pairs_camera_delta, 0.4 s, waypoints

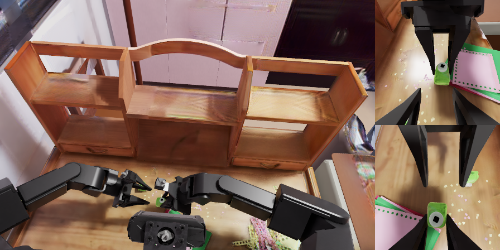R -72 243 808, -69 41 60, 8 -78 63, 24. L -127 221 800, 86 36 36, -8 79 -61, 41. Camera 859, 2 -62 -78

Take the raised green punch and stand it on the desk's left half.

R: position x=+0 y=+0 z=+0 rotation rx=-0.1 ry=+0.4 rz=+0.0 grip=-10 | L: position x=+0 y=+4 z=-1 rotation rx=-0.8 ry=+0.0 rz=+0.4 grip=+1
